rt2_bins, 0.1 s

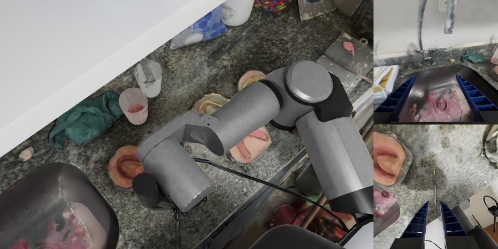R 300 -55 244, 3 -2 -100, -64 -77 -1, 27. L 441 323 314, 94 -24 -25, -24 -97 1, 102. Camera 154 42 1093, 30 -26 -92, -66 -75 0

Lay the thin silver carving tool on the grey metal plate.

0 127 128 127 128 128 128 188 128 128 128 128 128 128 0
